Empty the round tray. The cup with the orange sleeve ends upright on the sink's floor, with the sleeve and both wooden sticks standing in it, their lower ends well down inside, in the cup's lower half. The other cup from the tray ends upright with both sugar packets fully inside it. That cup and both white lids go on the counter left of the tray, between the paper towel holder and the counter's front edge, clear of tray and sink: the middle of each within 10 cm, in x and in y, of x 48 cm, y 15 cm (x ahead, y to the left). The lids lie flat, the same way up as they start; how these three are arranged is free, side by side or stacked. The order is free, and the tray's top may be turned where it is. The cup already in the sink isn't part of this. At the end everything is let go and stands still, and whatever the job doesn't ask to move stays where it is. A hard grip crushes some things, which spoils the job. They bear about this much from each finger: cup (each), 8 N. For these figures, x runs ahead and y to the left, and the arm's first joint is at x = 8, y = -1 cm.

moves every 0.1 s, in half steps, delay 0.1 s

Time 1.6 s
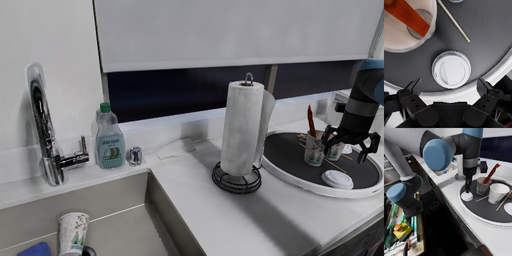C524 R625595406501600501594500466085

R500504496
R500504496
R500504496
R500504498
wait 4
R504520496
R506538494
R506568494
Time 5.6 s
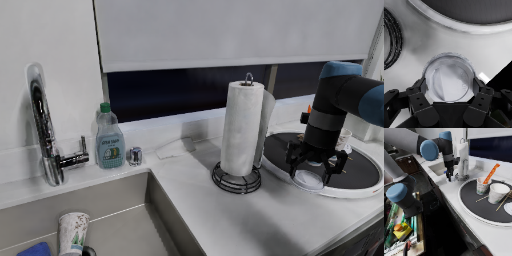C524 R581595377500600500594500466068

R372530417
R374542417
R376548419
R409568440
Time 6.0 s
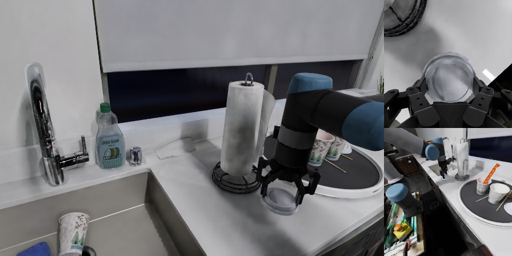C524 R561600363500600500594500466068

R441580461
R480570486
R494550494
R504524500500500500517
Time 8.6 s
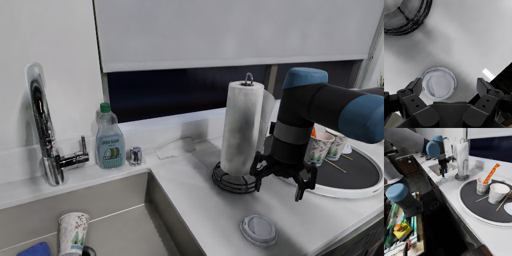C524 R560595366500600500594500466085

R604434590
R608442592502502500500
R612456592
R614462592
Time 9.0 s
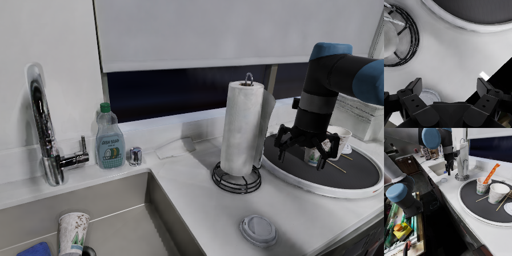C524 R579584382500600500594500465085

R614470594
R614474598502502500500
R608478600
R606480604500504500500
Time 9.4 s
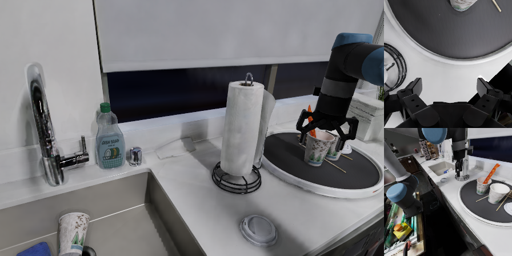C524 R600579399500600501593500464085

R602482608
R602484610
R600484610500502500500
R598486612
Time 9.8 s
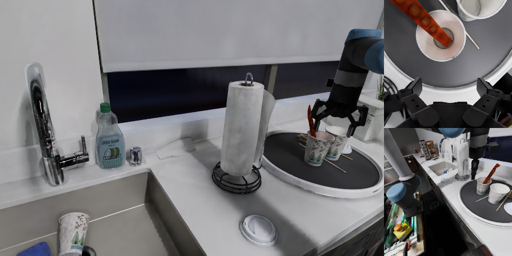C524 R619577418500600500593500463085

R595488614500504500500
R595490616
R597498616
R599506614
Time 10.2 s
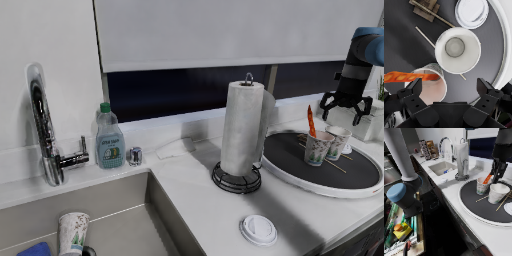C524 R636575439500600500592500461085

R600528606498498502500
R600544600
R588568576498494500500
R573582554500492500500
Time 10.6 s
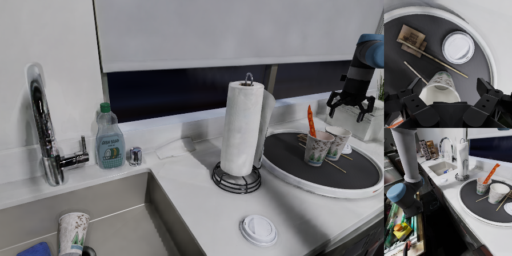C524 R655581458500600500592500462085

R547570525500492500500
R530550513502494500500
R510520504
R504510504
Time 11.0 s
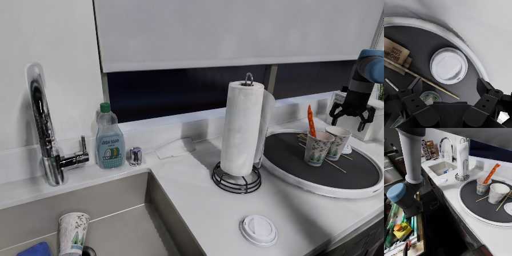C524 R663593463500600500594500466085

R500500502
hold
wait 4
R498524500
R498548502
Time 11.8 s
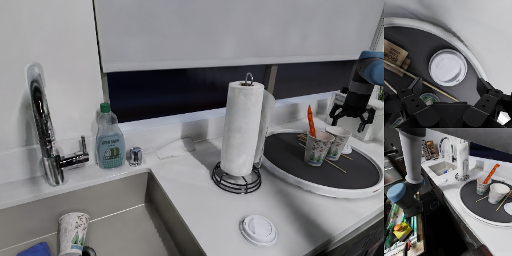C524 R663594463500600500594500466085

R496580502
R496592502
R496578498
R496554498
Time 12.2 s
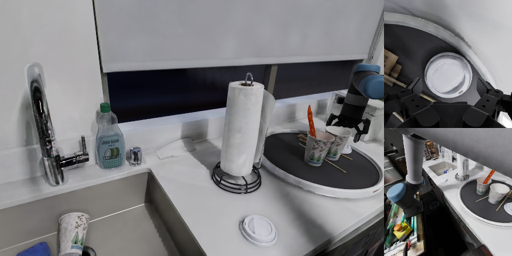C524 R663607464500600500594500466085

R496524498
R496514498
R498504498500500500472
R498504498500500500472
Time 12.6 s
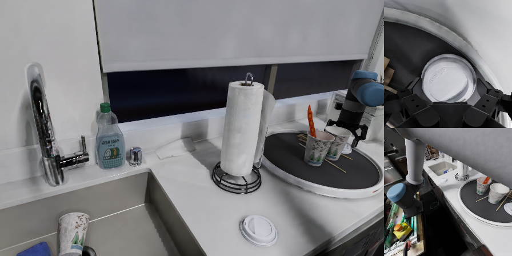C524 R663611464500600500594500466084

R498502498498500500473
R498502498498500500489
R498502498500500500489
R498504500500500500489
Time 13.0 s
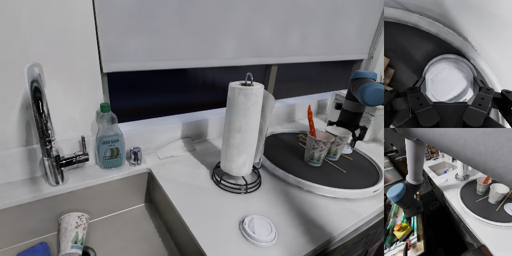C524 R663611463500600500594500466068

hold
hold
R498502496
R498502496
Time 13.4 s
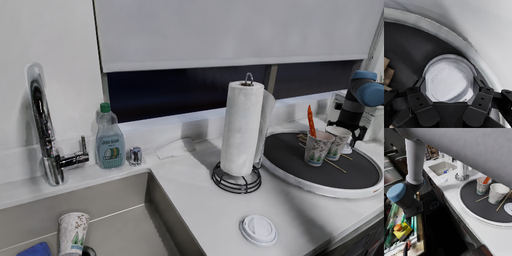C524 R663611464500600500594500466068

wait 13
R498482500
R496462502
R508424486
R519396468500502500490
R549386433502508500490
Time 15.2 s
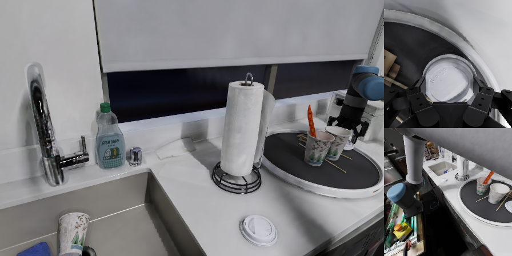C524 R664604462500600499594500466068

R568396410502512500490
R551416385500510500490
R521426375500506500490
R465452369
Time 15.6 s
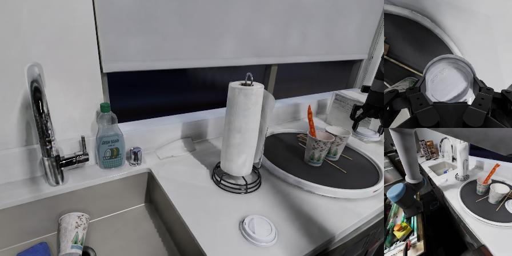C524 R673587446500600500592500461068

R433466369
R401484378
R395490386500498500490
R388498396502496500490
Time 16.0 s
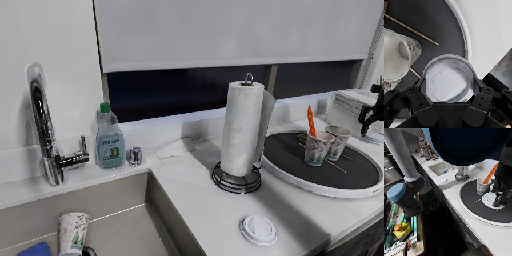C524 R660582422500600499592500460068

R386502399502494500490
R384506403
R384510403500496500490
R382516407
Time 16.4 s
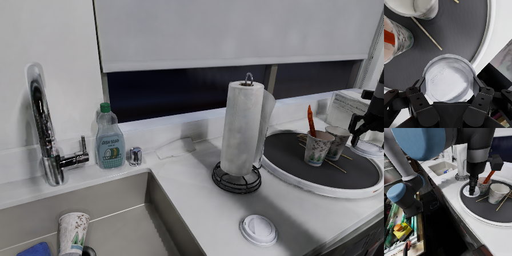C524 R640583404499600500593500463068

R380520409500496500490
R378528411
R380532413502496498490
R378538417
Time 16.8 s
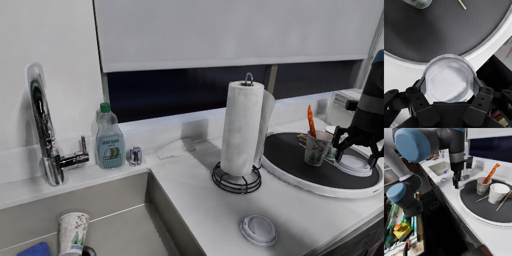C524 R618588387500600499593500465068

R378542421
R378548425
R378554425
R380560429500498500490
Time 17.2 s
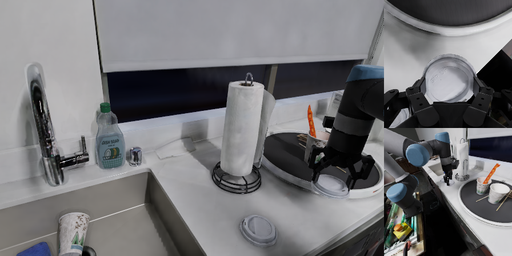C524 R595597373500600500594500465068

R382564429
R411570446
R437574459
R474562483
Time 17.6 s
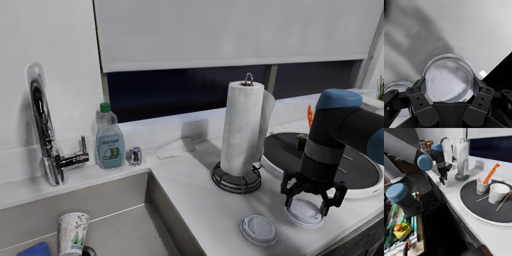C524 R576609361500600500594500466068

R492546492
R504520502500500502517
R502508500500500502517
R500498500500500500517
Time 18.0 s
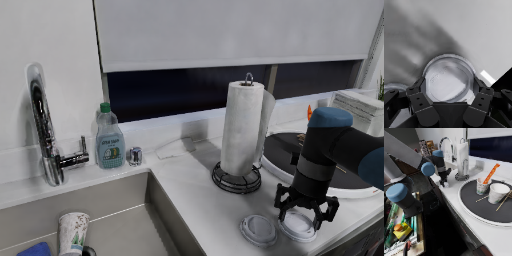C524 R574616360500600500594500466072

R500500500500500500509
hold
hold
hold
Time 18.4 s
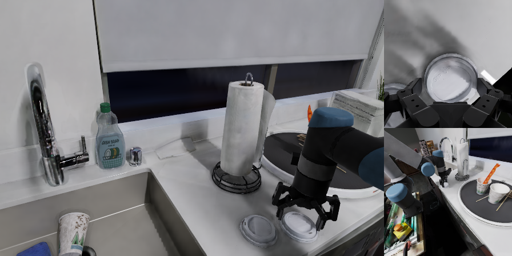C524 R575616360500600500594500466085

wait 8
R498478496
R496456494
R512434522500494500460
R531428551500488500460
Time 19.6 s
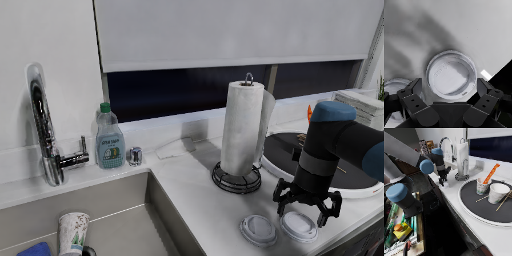C524 R574612360500600500594500466084

R554420585498480500460
R562418597498476500460
R570418606496474500470
R570420606498474502478
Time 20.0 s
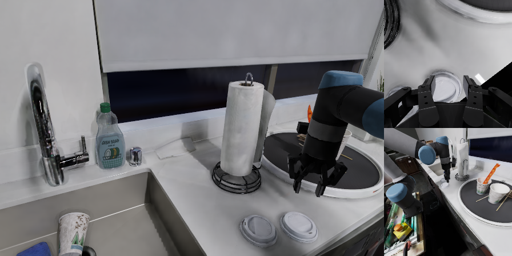C524 R583597374500600498598500478039

R574426608496474502488
R578432608498472500500
R584446610496472500500
R590456612498472500500
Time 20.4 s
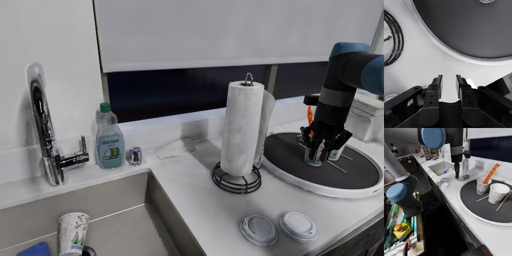C524 R597583394500600497600500496022

R589468618498474500500
R585472622498474500500
R579476626498476500500
R577476628498476500500
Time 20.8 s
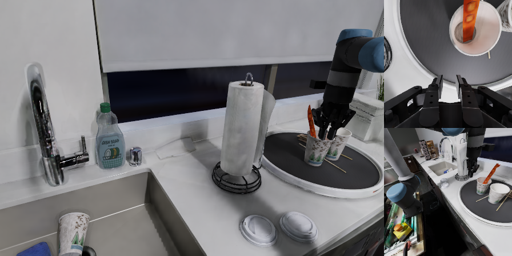C524 R613576415500600496599500512022

R575474630498478500500
R573474630498478500500
R573484634496476500500
R573496636496472498500
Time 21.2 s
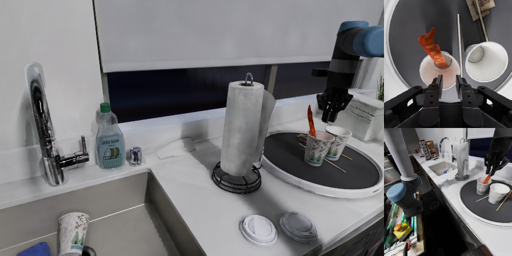C524 R626571439501600495596500527022

R567536633492466496500
R561566625490460494500
R542600593486460494500
R527610565486464492500
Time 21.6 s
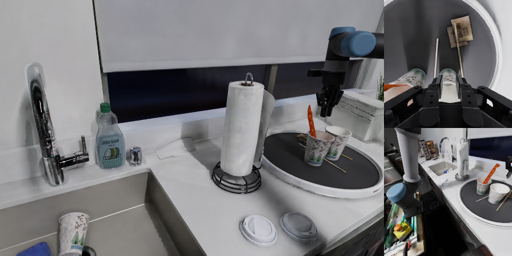C524 R637577462505599491588500547022

R511594532490476494500
R504568520494484496500
R502532508496492498500
R500518502
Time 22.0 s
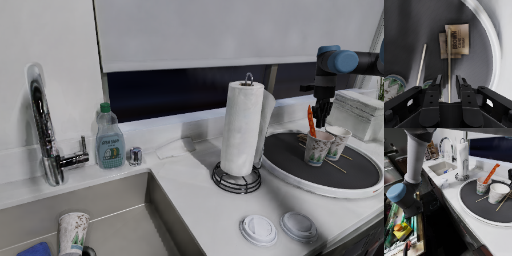C524 R639591469510599487580500560022

R500506500
R500508500
R500506500
R500506500
R500504500
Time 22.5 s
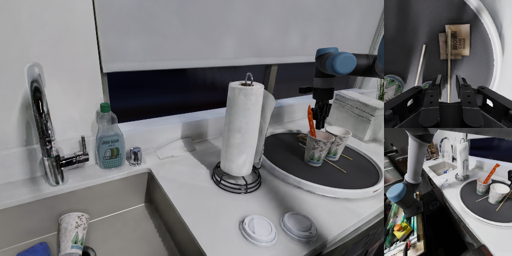C524 R639592469511598486579500561022

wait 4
R502522498
R504544496
R508574492
R510588488
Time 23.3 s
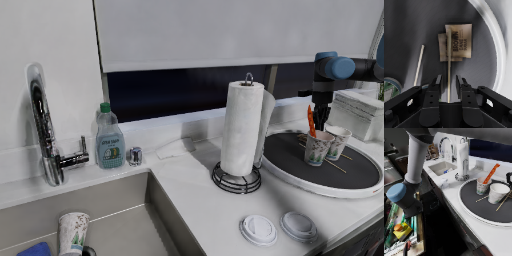C524 R640598469511598486579500561022

R510576488
R508554490
R506524496
R506510498
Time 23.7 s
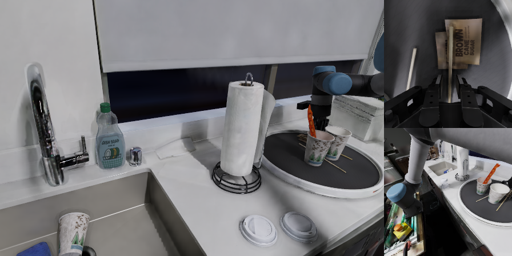C524 R641610467511598486579500561022

R504500500500502502478
R504500500500502502478
R504500500500502500479
R504498500500500500494
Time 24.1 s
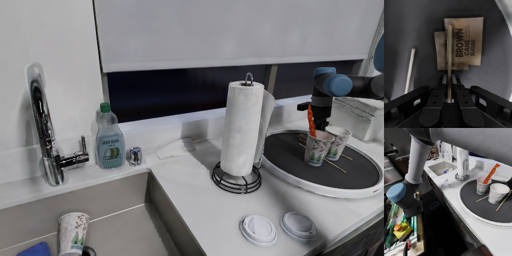C524 R641610467510598486579500561005

hold
hold
hold
hold
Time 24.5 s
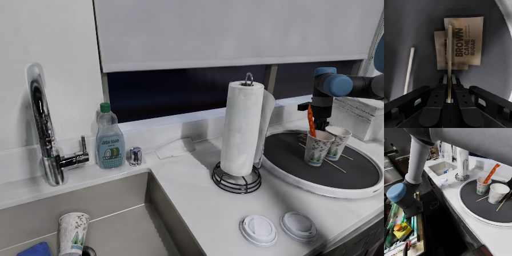C524 R641611467510598486579501561004

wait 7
R502484502
R504470504
R510436508
R514414510504500502496
R528382513512496508496
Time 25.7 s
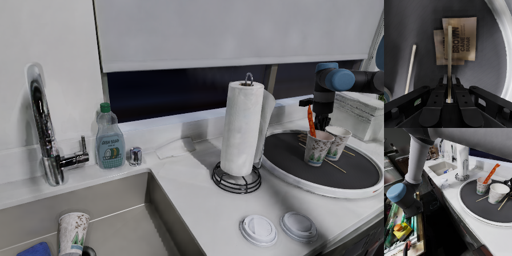C524 R642604468510598486580501561004

R536370513520494516496
R522360502531496523496
R498362488537500529496
R461368469543508531496
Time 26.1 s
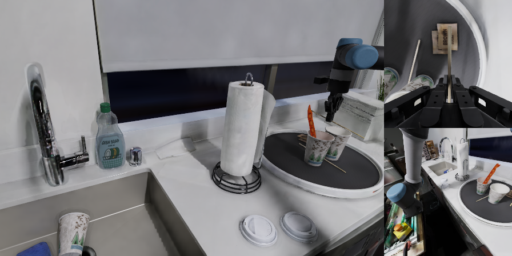C524 R647581469499600500578501562004

R443372461543512531496
R421388448547518533496
R413398446551520535496
R403428440559522535496
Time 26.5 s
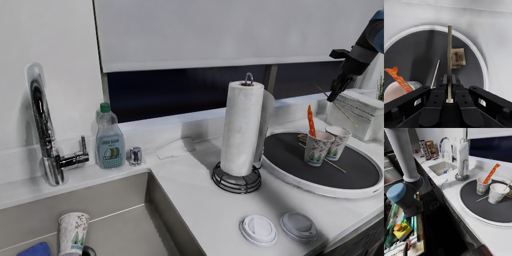C524 R636558462480594528583500556004

R401448442561524535496
R411476446559522531496
R421486454553520527496
R443498465536514517496
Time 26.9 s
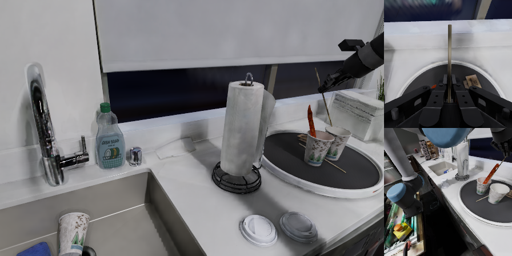C524 R619549452470571564590500543004

R457500475524508513496
R480502488512504506496
R488504494506502502496
R496506498
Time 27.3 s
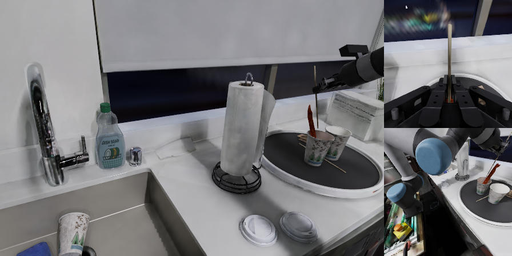C524 R613548448469558576592500538004

R496506498
R496506498
R496506498
R498504500
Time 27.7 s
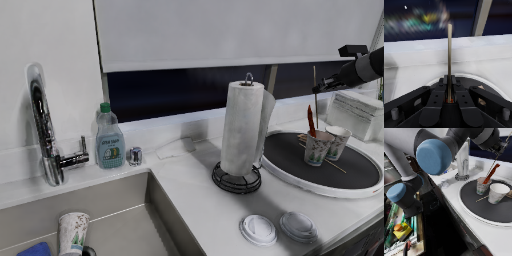C524 R612549448469558576593500538004

hold
hold
R502520492
R506538486
R509564476
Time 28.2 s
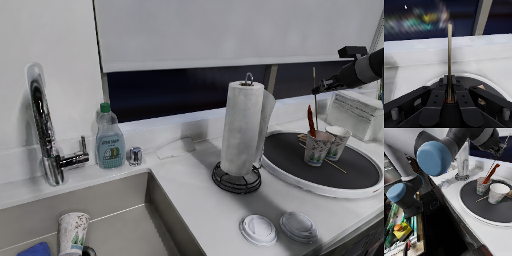C524 R612551447469558576593500538004

R513574474
R513582470
R515578472
R512560478
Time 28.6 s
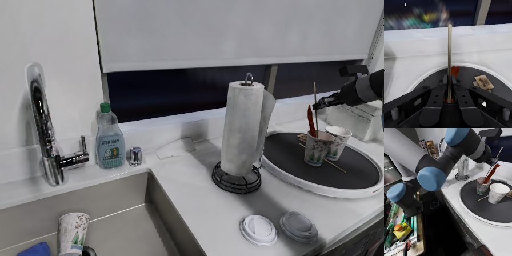C524 R614564442469558576593500538004

R510544484
R504520494500498500518
R504510498498498500518
R502500500500500500518
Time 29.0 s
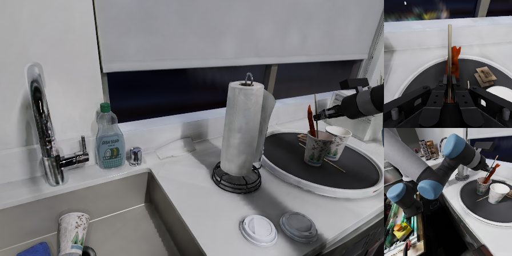C524 R615571440469558575592500538010

R502498500500500500506
hold
hold
hold
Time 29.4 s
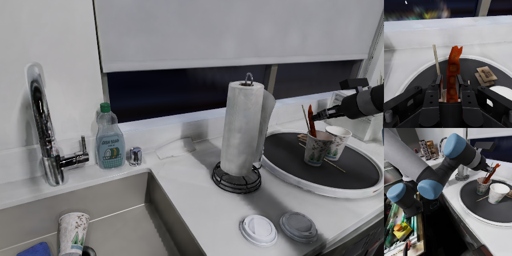C524 R615571440469558575592500539022

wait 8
R506490486
R509480474502502502500
R521464456498500500540
R531458445494498498540
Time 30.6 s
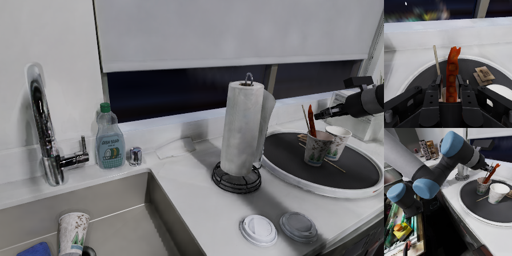C524 R617569438469558575592500538022

R549462463476492489540
R562476489460486483530
R569498538449482477517
R568516571449482475500
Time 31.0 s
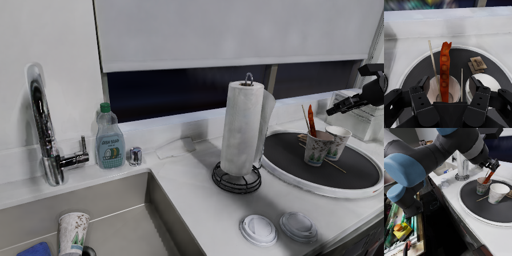C524 R626562432470572563590500543064

R562536605453484473500
R559544615455484475500
R553550625459486477500
R547552625461486477500
